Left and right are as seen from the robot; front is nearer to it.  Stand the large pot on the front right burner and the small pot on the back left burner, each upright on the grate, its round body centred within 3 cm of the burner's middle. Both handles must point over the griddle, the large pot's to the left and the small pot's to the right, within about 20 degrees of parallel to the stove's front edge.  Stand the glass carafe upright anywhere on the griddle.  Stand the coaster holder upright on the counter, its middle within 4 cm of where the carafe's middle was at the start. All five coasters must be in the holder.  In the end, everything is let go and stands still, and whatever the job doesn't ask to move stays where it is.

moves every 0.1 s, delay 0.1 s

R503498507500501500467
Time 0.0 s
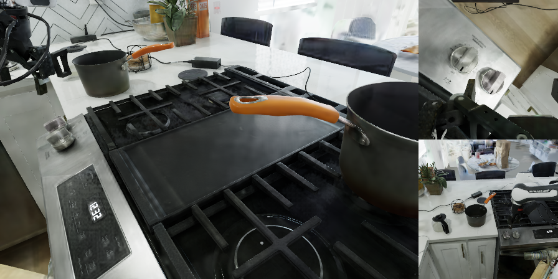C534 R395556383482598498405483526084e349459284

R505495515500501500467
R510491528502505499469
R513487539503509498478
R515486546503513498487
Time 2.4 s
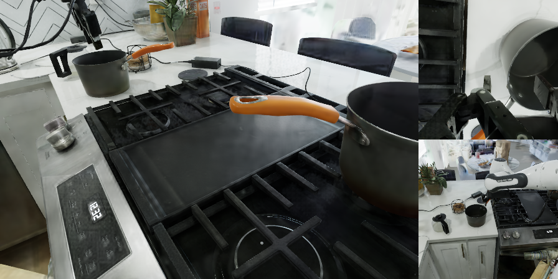C534 R418546439505598519437488577051e359459321

R507507511500503498500
R507506510499503498500
R506506510499503498500
R506505510500502498500
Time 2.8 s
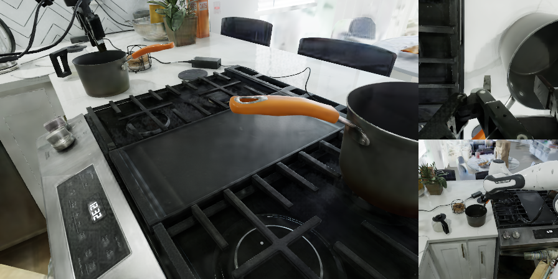C534 R419548441506598519439488578051e359460324

R505504508
R504502506
R503500504
R503499504
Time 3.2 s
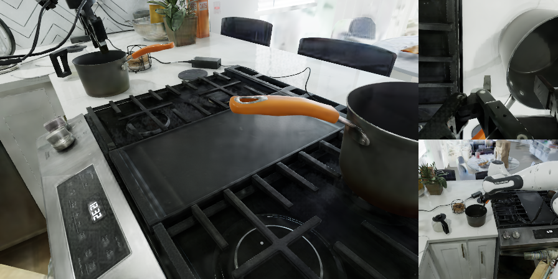C534 R419549442506598519439488579051e360461325

R503499503
R502500503
R502500502
R502500502
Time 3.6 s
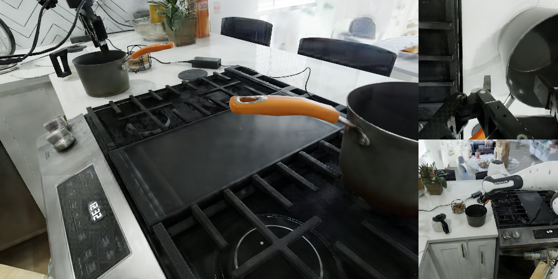C534 R420549443507598519440489579051e360461326

R502500501
hold
hold
hold
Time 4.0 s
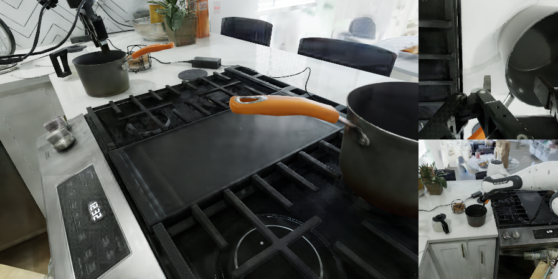C534 R420549444508598519440489579051e360461326

hold
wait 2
R499508500
R499516499
R500523500
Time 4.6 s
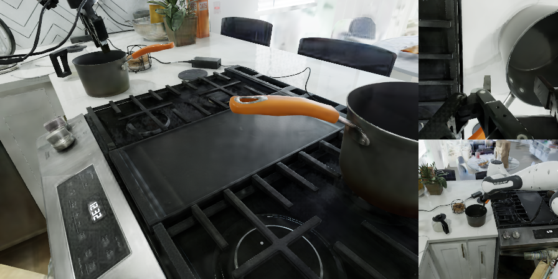C534 R420550444508598519440489579051e360461327

R500528500
R499529500
R499528501
R499526501
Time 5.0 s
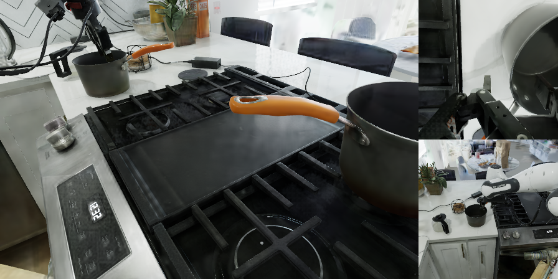C534 R421557445508598518440490579051e361462330

R499525501
R498520500
R497516500
R497510499
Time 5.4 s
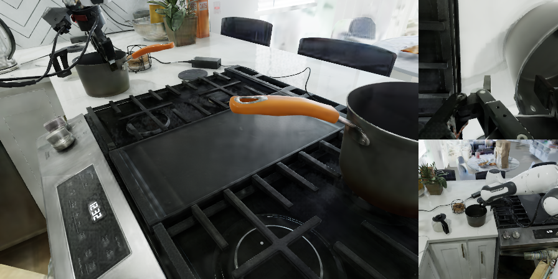C534 R422564446509598518440491579051e362463333

R496507498
R496504498
R496503497
R496503497501501502460
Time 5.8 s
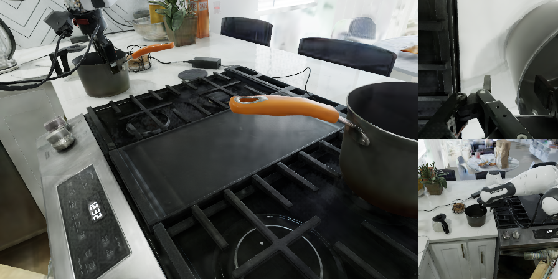C534 R422565446509598518440491579051e362464334

R496503497501501502460
R495503497501500502460
R495502498501500502461
R495502498501500502469
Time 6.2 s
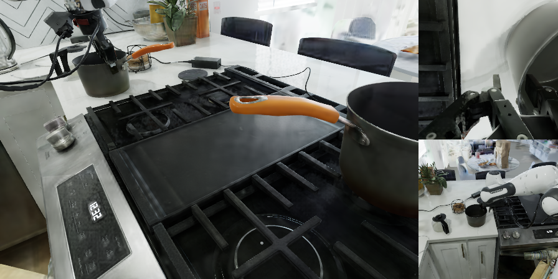C534 R422566446509598518440491580027e363464334

R496501498501500501478
R497499498501500501487
R498499497500499501495
R499499497
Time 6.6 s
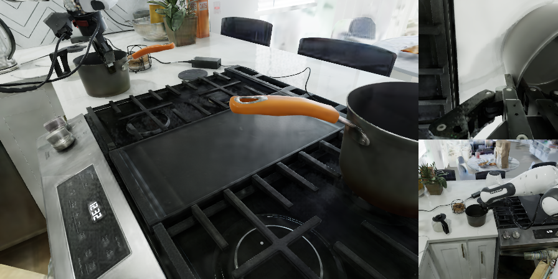C534 R421566446508598519441489580004e362464334

R499499497
R499499497
R499499497
R499499498
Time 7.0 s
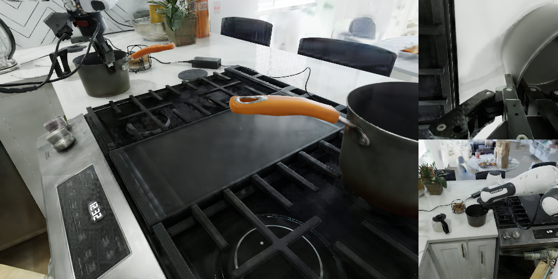C534 R421566446508598519441489580004e362464333

R499499498
hold
R500494499
R500488500
R500474500
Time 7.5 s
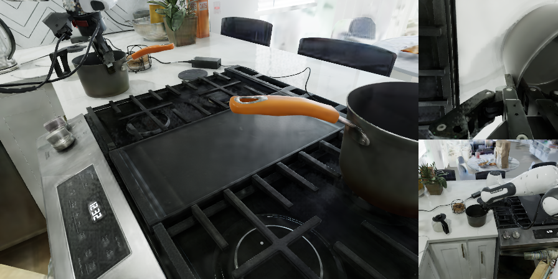C534 R421566445507598519440489579004e362463333

R501460501
R503461504
R505466507
R505477507
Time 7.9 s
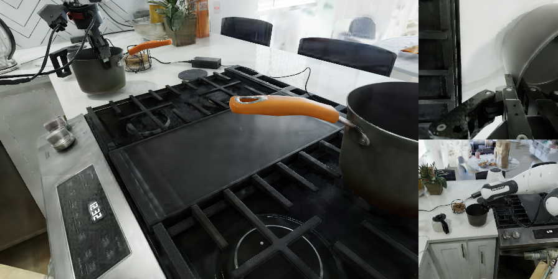C534 R419561444505598517440489579004e362463331

R506485508
R506488508
R506488508
R506489508
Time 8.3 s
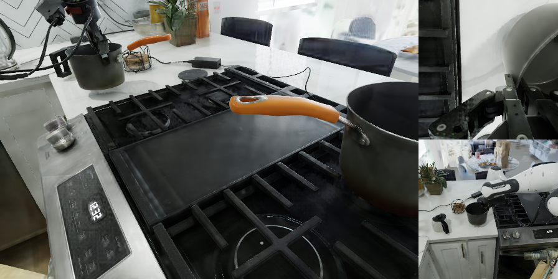C534 R419558444506598518440489579004e361462329

R505492506
R504496504
R503500502
R502503501
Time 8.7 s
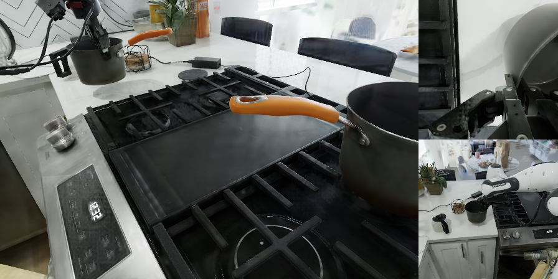C534 R421555445506598519440488579004e361462329

R501503501
R500503501
hold
hold
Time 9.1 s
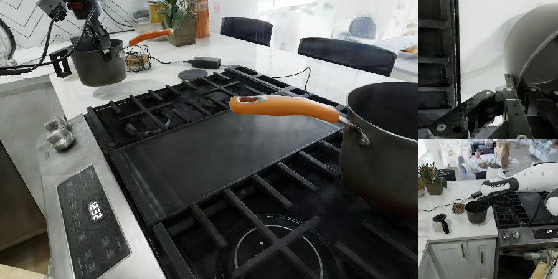C534 R421556445507598518440489579004e361462330

hold
hold
hold
hold
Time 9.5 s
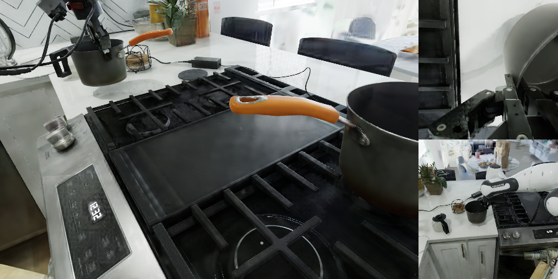C534 R421556445507598518440489579004e361462330

hold
R507498497500501499496
R515496495
R526493491500504500496
R535491488500507500496
R541490486500510500496
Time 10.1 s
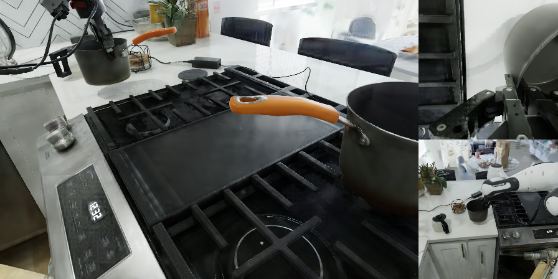C534 R425555444509598518442490581004e362462330

R542491486500512501496
R542492486500514501496
R541492487499514501496
R541492487499514501496
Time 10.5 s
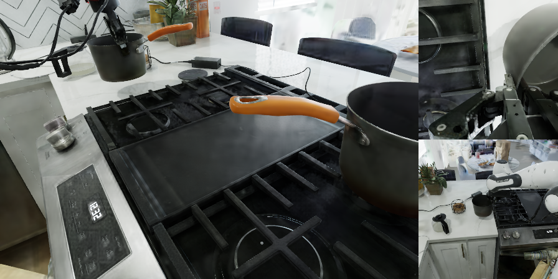C534 R438551439511598518453489588004e364463330

R541492487499514501496
R541493487499515501496
R542493487500515501496
R542493487500514501496
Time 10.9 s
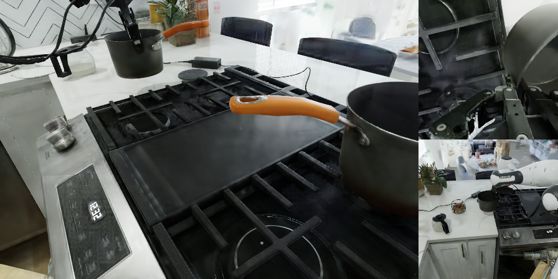C534 R451549434514598516467489594004e367464332

R542493487500514501496
R541494487500514501496
R541495487500515501496
R541496488500515502496
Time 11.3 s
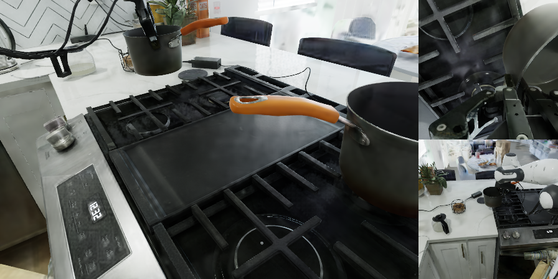C534 R463546429517598513482490598004e370466333

R542497488500514502496
R542498489500514502496
R542500489501514502496
R542502490501515502496
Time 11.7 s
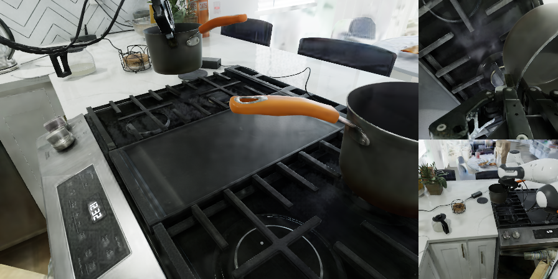C534 R476544423519598510497491600004e374468336

R542504491502515503496
R542505491502513503496
R543507491502511503496
R541512491502508502496
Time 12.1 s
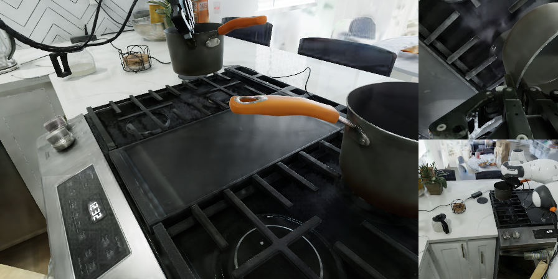C534 R488544418520598507511491599004e379472340

R538516493502505502496
R527515497502502502496
R518519500502500503496
R512520503502499503496
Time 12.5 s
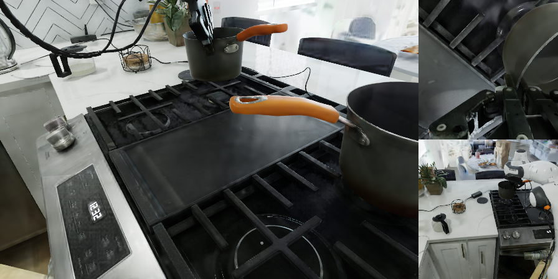C534 R499548414521598505518491598004e385477343

R508519504502498502496
R506518504503498502496
R505516504503497501496
R505515504504497501496
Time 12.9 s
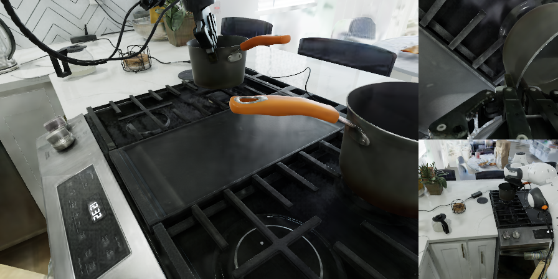C534 R500552414520598504519493598004e387479345

R504512503504497501496
R503513502504497501496
R502513501504497502496
R502513501504497502496
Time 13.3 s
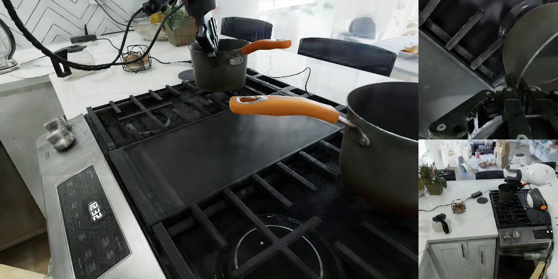C534 R501555415520598504519492598004e387480345

R501512501504498502496
R501511501504498501496
R501510501504497501532
R500508501504497501532
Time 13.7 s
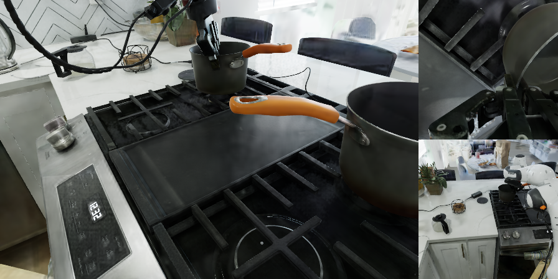C534 R502557415520598504519492598005e388480346

R499507501503497502529
R497509500503497503521
R496510499502497503513
R495512498502498503505
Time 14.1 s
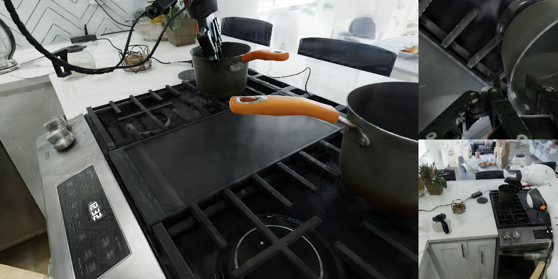C534 R502556415521598505519491598033e388480346

R496511498502498503500
R496510498501499502500
R497507499
R498503500
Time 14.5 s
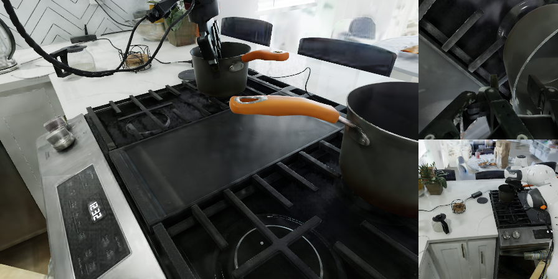C534 R502558415519598506518490598036e388480345

R498500501
R499498501
R499498500
R500498499
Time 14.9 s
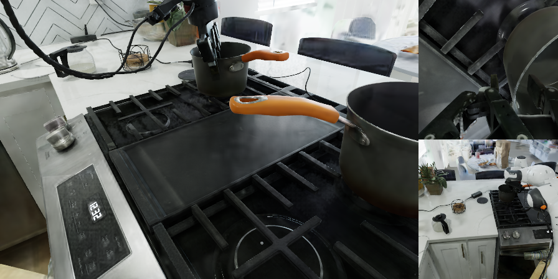C534 R501559415519598507517490598036e388480345

hold
hold
hold
hold
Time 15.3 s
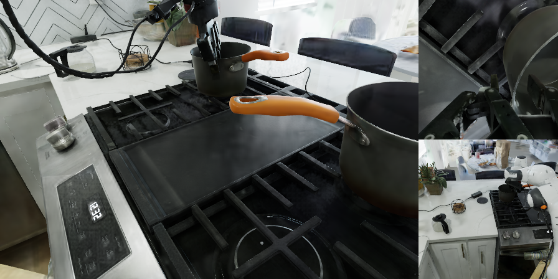C534 R502558415519598507517490598036e388480345

hold
R498493500
R496484499
R492471499
R488461498
R478461502499499501538
R470465507498498500538
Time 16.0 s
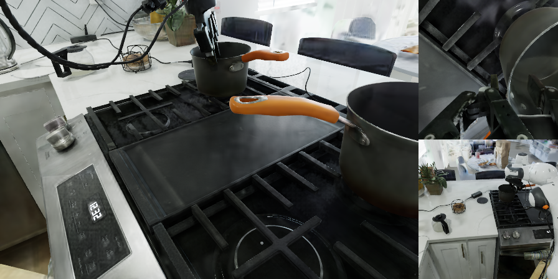C534 R500551415519598509517487598037e386478343

R463475512496496499536
R458485514495494499528
R455493515495493498520
R455497514496493498512
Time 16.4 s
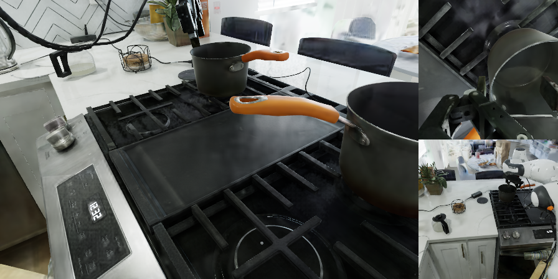C534 R489543421519598511510487599067e381473341

R457497513496492497500
R459496513497491496500
R460496513497491496500
R460496514498490495500
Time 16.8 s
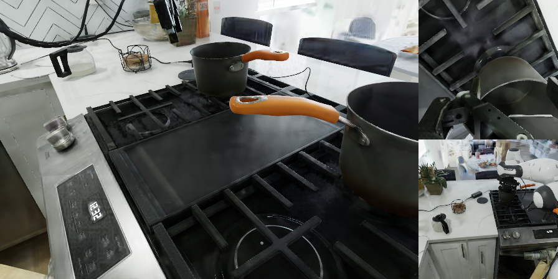C534 R475542427518598510499490599075e375469338

R461497514498490495500
R461497514498490495500
R462497514498490495500
R462497514498489495500
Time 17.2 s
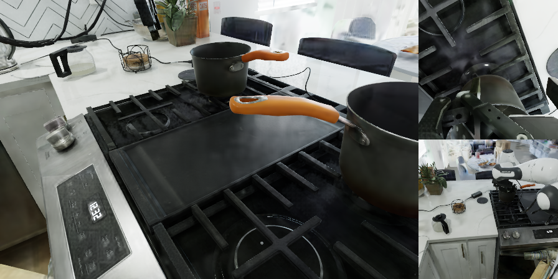C534 R462541434520597512487490599075e369466335

R463497514498489495500
R464497514498489495500
R464497515498489495500
R465497515499489495500
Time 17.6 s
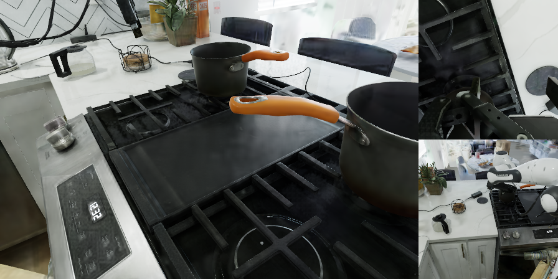C534 R448540440521597514475491596075e365464332

R466498515499488495500
R466498515499488495500
R466498515499488494500
R466498516499488494500
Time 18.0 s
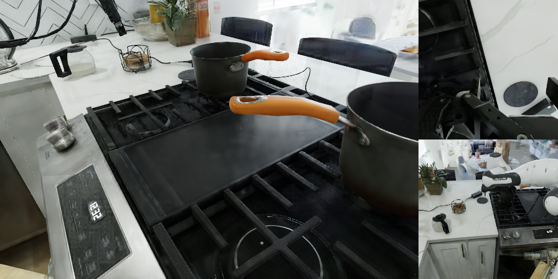C534 R435539446521596517463492593075e362463331

R466498517499488495500
R467498517499488495500
R468499517500488495500
R469499518500488494500
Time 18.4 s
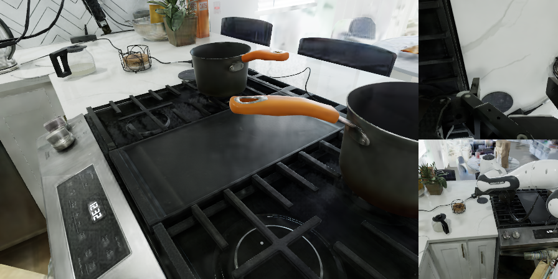C534 R421539452522596520451493587075e359462329

R468500518500488494500
R468500519500488495500
R468501519500489495500
R469501520500489495500
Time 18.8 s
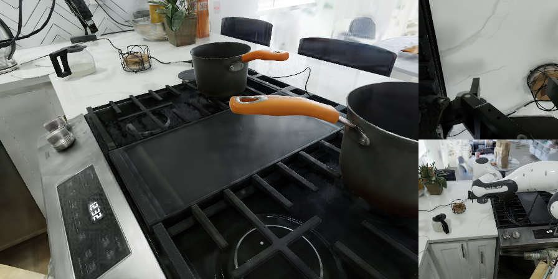C534 R408539458522595523440494580075e357461329

R470501521500488494500
R470502522500488495500
R470503523501488495500
R471505525501488495500
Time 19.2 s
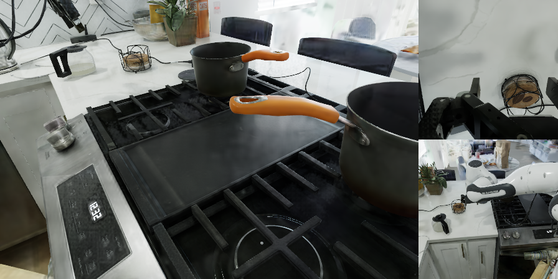C534 R395539464521594527431495572075e355462330

R471507527501488494500
R471508528501489494500
R471509530501489495500
R471509531501489495500
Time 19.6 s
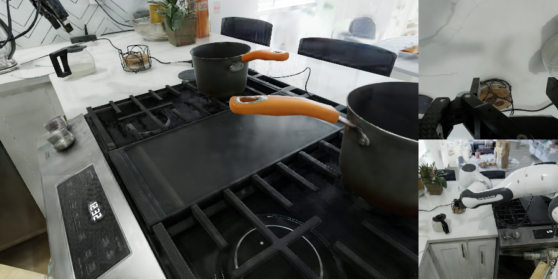C534 R382540470520593531422496562075e353462331

R472508532501488495500
R473508534501488495500
R473508536501489495500
R473509537501489495500
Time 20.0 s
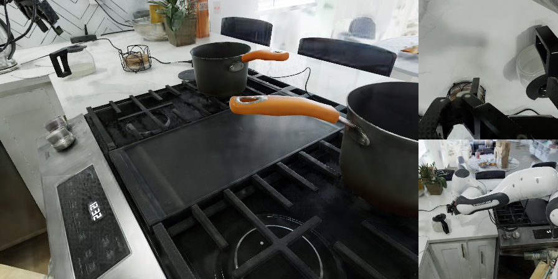C534 R370542476517592535414496552075e352463334

R484507531501493495500
R487508531501495496500
R490508530501496496500
R490508529501496496500
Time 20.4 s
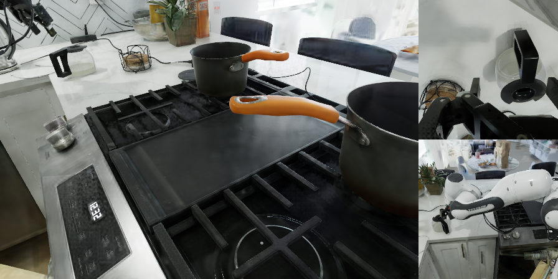C534 R361545481516591537410497544075e350465339

R494507525500497496500
R498508524500499497500
R501509523500499497500
R502509522
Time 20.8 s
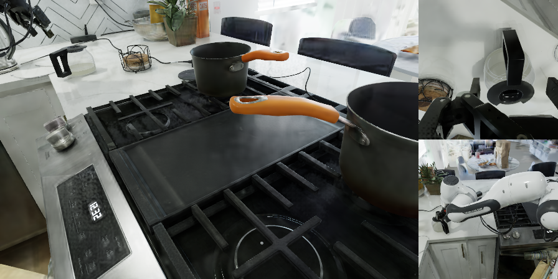C534 R356546485515591538409498541075e349467342

R503509522500500497500
R502509521500500497500
R503509521501500497500
R503509520501500497500
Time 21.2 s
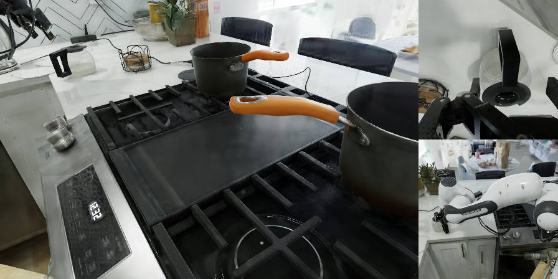C534 R354548487515591538409498540075e349468344

R503508519501501497500
R504506517500501497500
R505504515500501497500
R507503514500502497500
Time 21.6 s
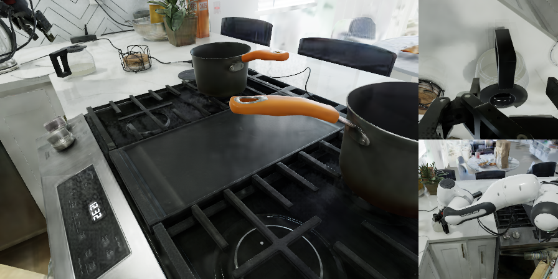C534 R353550489515591538408498539075e349469346

R508503513500502497500
R508503512500502497500
R508503512500502498500
R507503510
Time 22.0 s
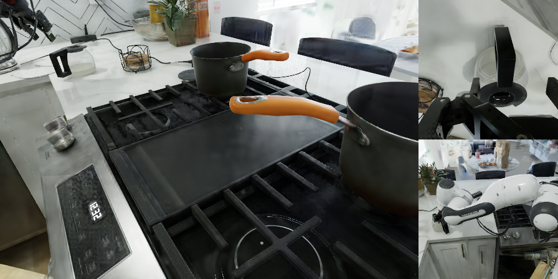C534 R353550490515591539408499539075e349470347

R506502507
R504500504
hold
R499498498
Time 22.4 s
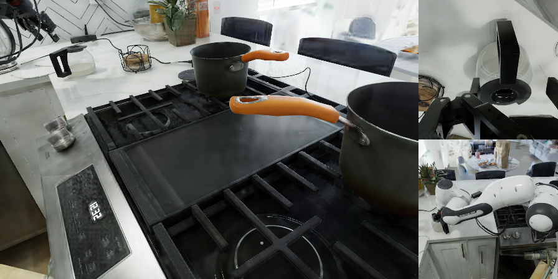C534 R355551493517591539409500541075e349471349

R499498497
R500499497
R500500497
R501500497
R500500497
R500500497
R500500497
R500500497
R501507501
R502514504500499500500
R503522508500498500500
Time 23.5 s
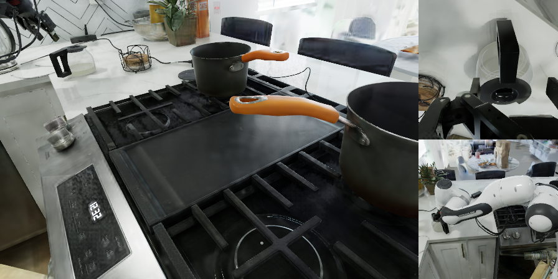C534 R355551493517591538409500541075e349472350

R504527512
R505530517501497500500
R506531519502496500500
R506529521502496500500
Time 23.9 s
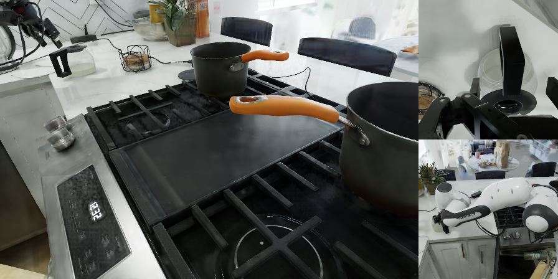C534 R356558493517591537409501541075e349473352

R506526521502497500500
R505519520502497500500
R504513519502497500500
R503508517503497500500
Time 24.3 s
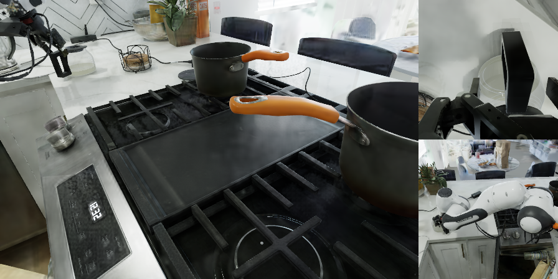C534 R357565495517592536409501540075e349476356

R503505515503497500500
R503504513502497500500
R503503512502497500500
R503502512502497500460
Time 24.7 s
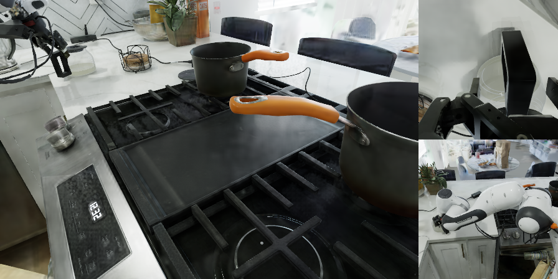C534 R357567496517591537408500540075e349477357

R502502512502497500460
R502502512502497500460
R502502512502497500460
R502503510502498500460
